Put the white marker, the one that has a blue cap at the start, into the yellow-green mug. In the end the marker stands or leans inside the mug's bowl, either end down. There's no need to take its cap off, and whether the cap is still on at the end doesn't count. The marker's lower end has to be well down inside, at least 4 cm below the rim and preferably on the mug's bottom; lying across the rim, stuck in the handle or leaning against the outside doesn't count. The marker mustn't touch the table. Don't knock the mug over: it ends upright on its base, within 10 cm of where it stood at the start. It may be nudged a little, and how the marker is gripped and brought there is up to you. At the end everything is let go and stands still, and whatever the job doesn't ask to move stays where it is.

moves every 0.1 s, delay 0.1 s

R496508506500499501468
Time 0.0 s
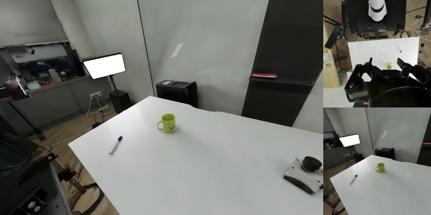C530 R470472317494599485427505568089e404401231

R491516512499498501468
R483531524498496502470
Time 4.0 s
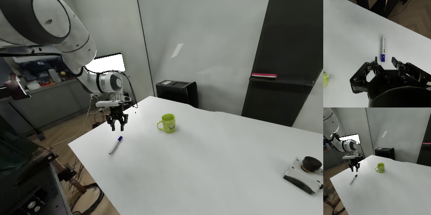C530 R417612387492588454402500517057e427479323

hold
hold
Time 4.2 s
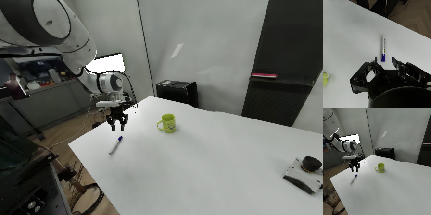C530 R417612387492588454402500517057e427479323

hold
R498508497
R496517493
R496525492
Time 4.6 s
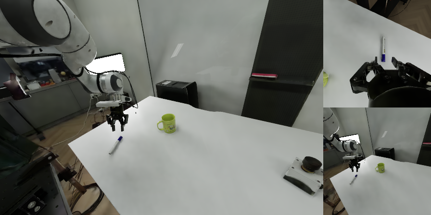C530 R417613386492588453402500517057e427480323

R496529494
R496528498
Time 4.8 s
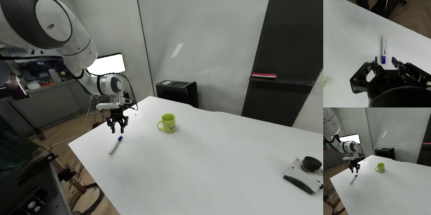C530 R417616384492587452402500517057e427481323

R497524502
R497519504
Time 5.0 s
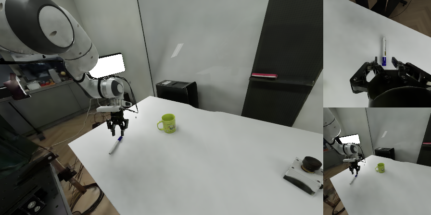C530 R416619383492587451402500517057e427484323

R498516506
R499514506
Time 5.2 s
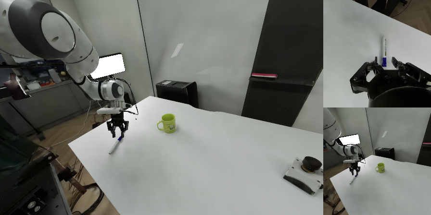C530 R416622382492587451402500517057e426486323

R499514506
R499514506
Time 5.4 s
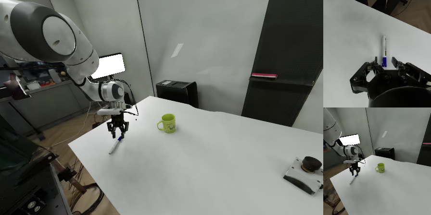C530 R416623382492587451402500518057e426488323

R499513506
R499511506
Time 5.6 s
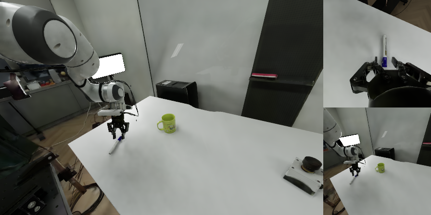C530 R416625382492587451402500518057e426489323

R500508506
R500506505
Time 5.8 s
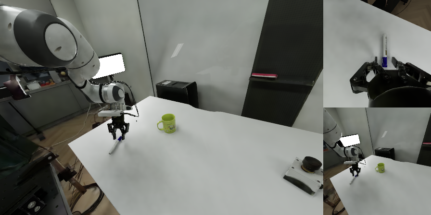C530 R416626382492587452402500518057e426490323

R500504505
R499503505
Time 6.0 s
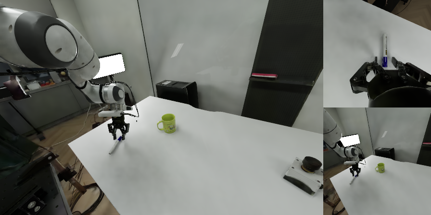C530 R416626383492587452402500518057e425491322

R499503504
R499502502
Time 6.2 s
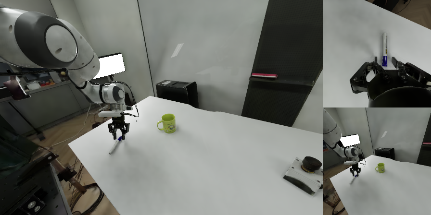C530 R416626383492588453402500518057e425491322

hold
hold
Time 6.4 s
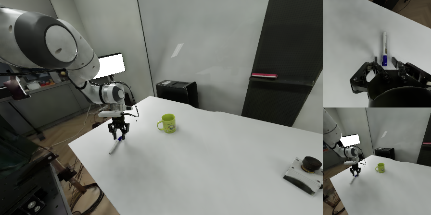C530 R416627384492588453402500517057e425491322

hold
hold
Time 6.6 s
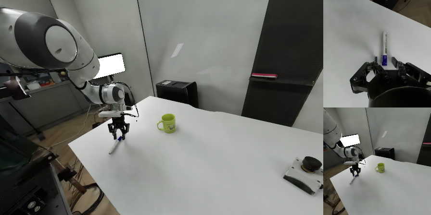C530 R416627384492588454402500517057e425491322

hold
R500500499500500500460
R500500499500500500460
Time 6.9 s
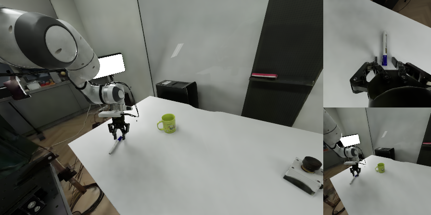C530 R416627384492588454402500517056e425491322

R500500499500500500460
R500499499500500500460
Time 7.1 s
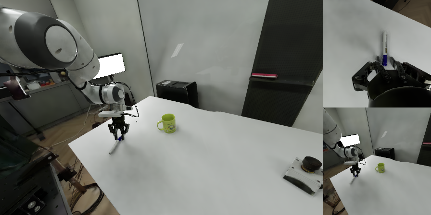C530 R416627384492588454402500517040e425491322

R501500498499501500465
R502501498499501500475
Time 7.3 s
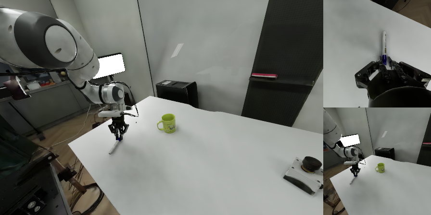C530 R415627384492588454401500517021e425491323

R502501497499501500484
R502501497499501500486
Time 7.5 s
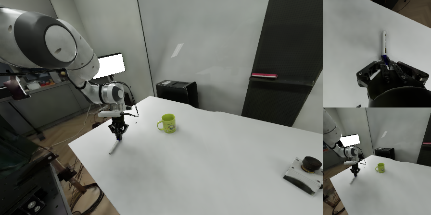C530 R415627384492588454401500517015e425491323

R502501497499501500486
R502501497499501500486
R502501497
R502501497
R502501497
R502501497
R501501497
R501501497
R501501497
R502501497
R502493498
R502485498
R505470499505504499490
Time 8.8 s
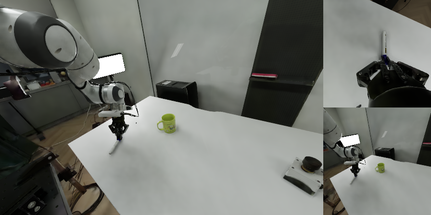C530 R416627384492588454402500517015e425491323

R506455500510508498490
R514436502517513496490
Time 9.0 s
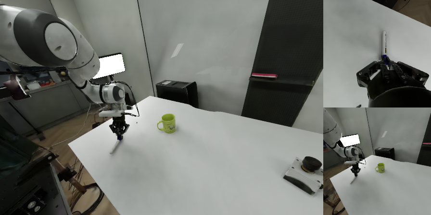C530 R417626385492590456402500519015e426488323

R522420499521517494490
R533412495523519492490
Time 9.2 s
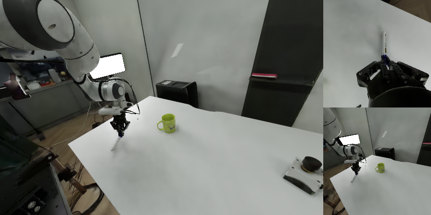C530 R420620390491594467403500525015e429478322

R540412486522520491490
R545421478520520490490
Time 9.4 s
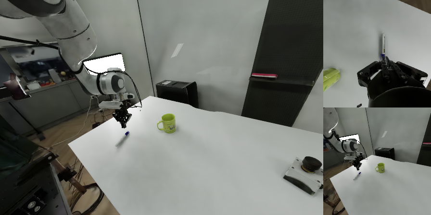C530 R427609395493598481406500534007e432464320

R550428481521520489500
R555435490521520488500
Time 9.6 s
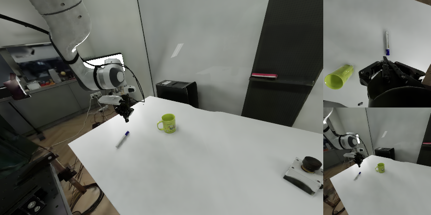C530 R435599394497600492410500544000e434452316

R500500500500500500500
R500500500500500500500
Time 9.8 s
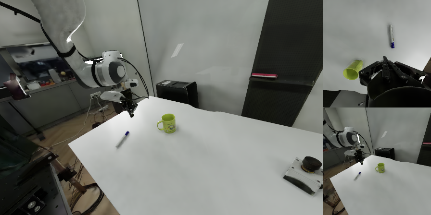C530 R445592394502600502414501552000e434444313

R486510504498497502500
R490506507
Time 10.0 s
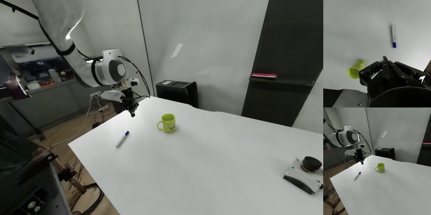C530 R445592392502600500414501552000e434444312

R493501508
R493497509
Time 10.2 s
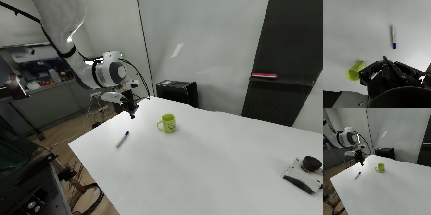C530 R445594392502600500414501552000e434445313

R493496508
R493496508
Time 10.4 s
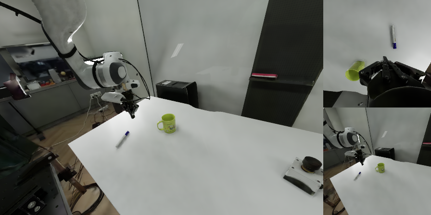C530 R445594392502600500414501552000e434445313

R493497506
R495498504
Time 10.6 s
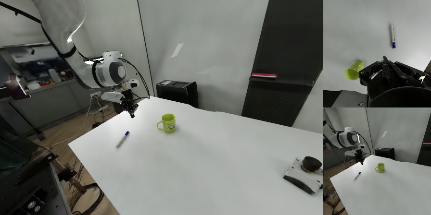C530 R444593394501600501414501551000e434445313

R498500501
hold
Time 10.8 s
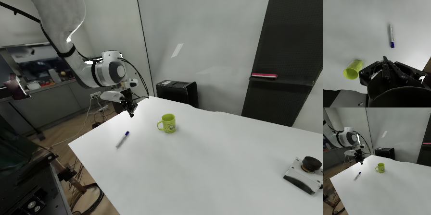C530 R443593394501600501414500551000e434445313

R501501498
hold
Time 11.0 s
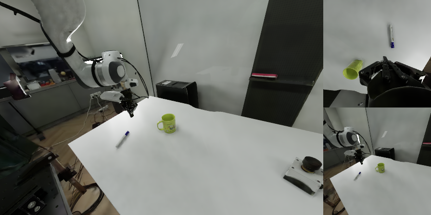C530 R443593394501600501414501550000e434445313

hold
hold
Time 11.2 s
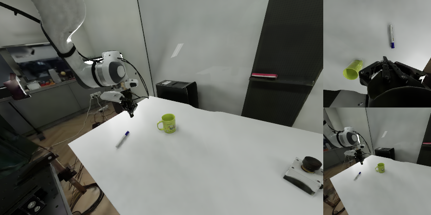C530 R443593394501600501414501550000e434445313

hold
hold
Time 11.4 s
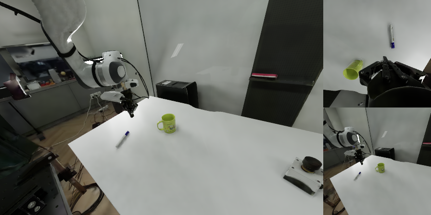C530 R443593394501600501414501550000e434445313

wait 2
R490507501496498502540
R481514502492496504540
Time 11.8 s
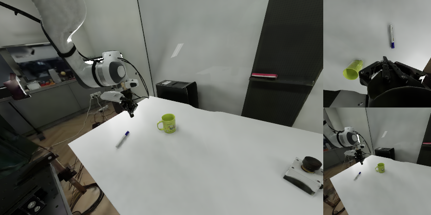C530 R443593394501600500413501550002e434445313

R472524504488493506540
R468532507486491507540
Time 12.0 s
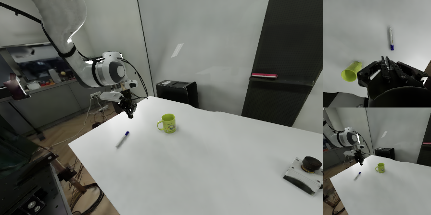C530 R440595393499600495412502548017e434447314

R475529508489493506536
R477534509488493507527
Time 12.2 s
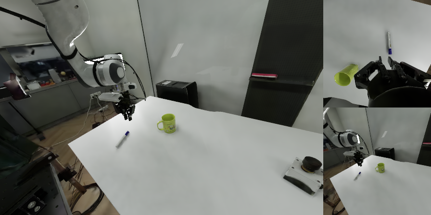C530 R435598393497599487410502543035e434451316

R477537509486492507518
R476542510484490509509
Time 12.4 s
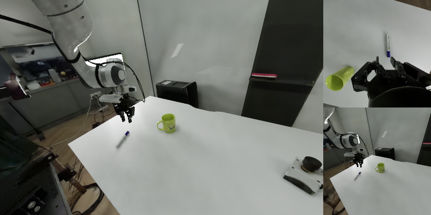C530 R433602393494598481408503539053e434457318

R475546512484490509500
R480539513489493507500
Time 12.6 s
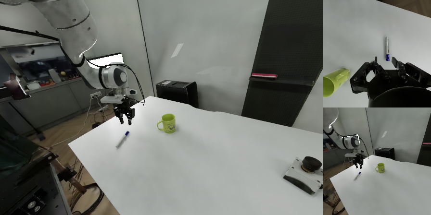C530 R430606392492595471406503534057e434466320

R483538513494496505500
R485535512497499504500
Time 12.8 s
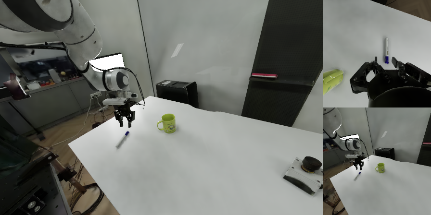C530 R428612393491593465405502530057e433476322

R486530510499500503500
R487525510
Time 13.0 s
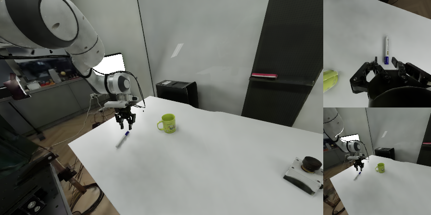C530 R427617393490592463404502529057e432483322

R487519509
R488515508
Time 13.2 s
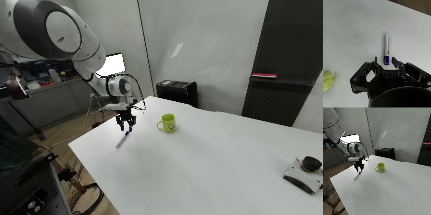C530 R427620393490592462404501529057e431487322

R488512507
R489512506
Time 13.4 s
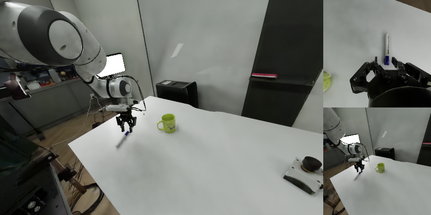C530 R427622394490592462404501529057e430490322

R489512506
R489512505
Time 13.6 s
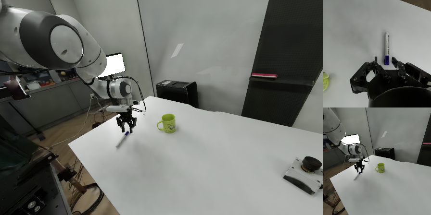C530 R426624394490592462404501529057e430492322

R489512505
R489509505
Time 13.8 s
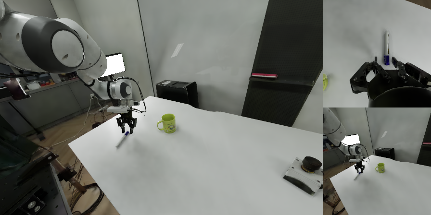C530 R426625394490592462404501529057e430494321

R490506505
R490503505
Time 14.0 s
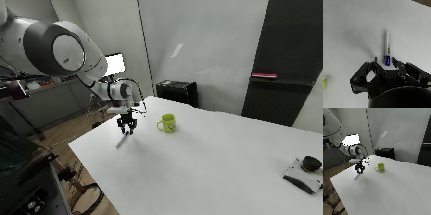C530 R426626394490592462404501529057e429495321

R490502504
R490501504
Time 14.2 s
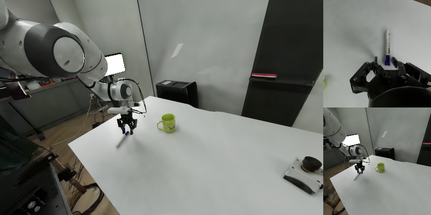C530 R426627395489592463404501529057e429496321

R492501503
R496501502
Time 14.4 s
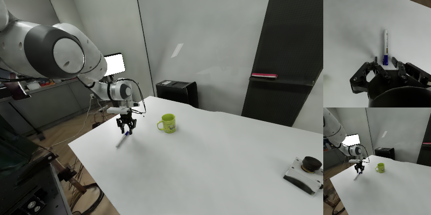C530 R424627395488592463404499529057e428497321

hold
R502501499
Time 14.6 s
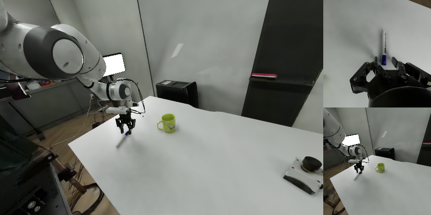C530 R423627396488592463404499529057e427497321

R503501499
R502500499
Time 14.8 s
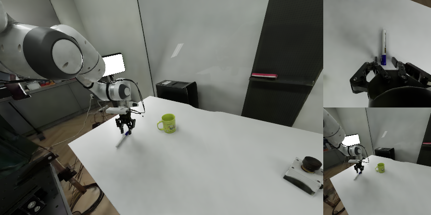C530 R423627396489592463404500529057e427497321

hold
hold
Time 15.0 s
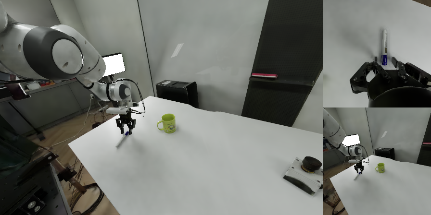C530 R424627395489592463404500529057e427497321

hold
R500500500500500500460
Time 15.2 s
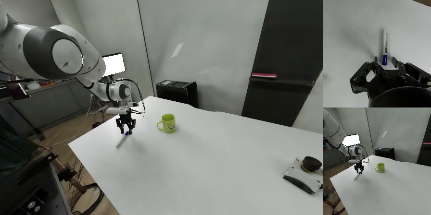C530 R424627395489592463404500529057e427497321

R500500500500500500460
R500500500500500500460
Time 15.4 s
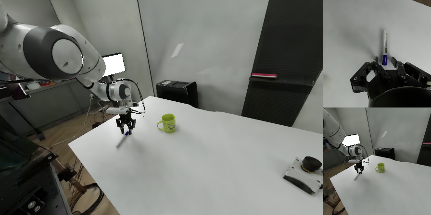C530 R424627395489592463404500529050e427497321

R500500500500500500460
R500500500500500500465
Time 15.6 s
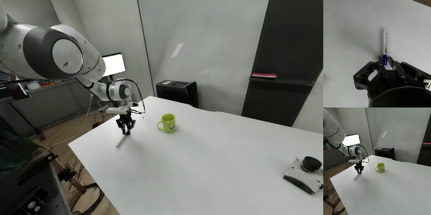C530 R424627396489592463404500529031e427497321

R500500499499500500475
R500501498499500500484
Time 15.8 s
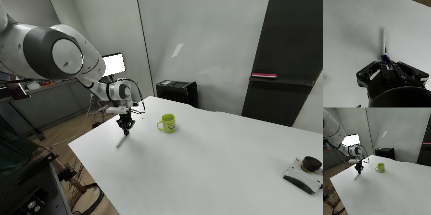C530 R424627396489592463404500529016e427497321

R500501499500500500486
R500501500500500500486
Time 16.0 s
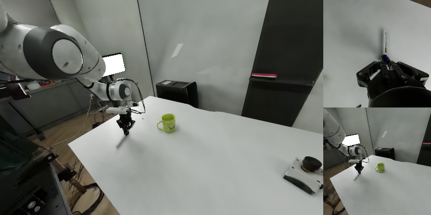C530 R424627395489592463404500529015e427497321

R500501500500500500486
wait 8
R501493500
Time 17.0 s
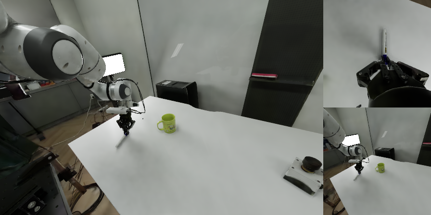C530 R424627395488592462404500529015e427497321

R501485500
R505468501506503498490
R508452502512506496490
R519431500518511493490e519376497
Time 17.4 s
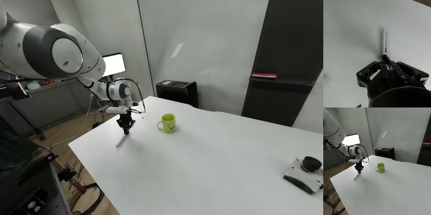C530 R424626397488593466404499530015e428495321

R529413492522515490490
R541407476521518487490
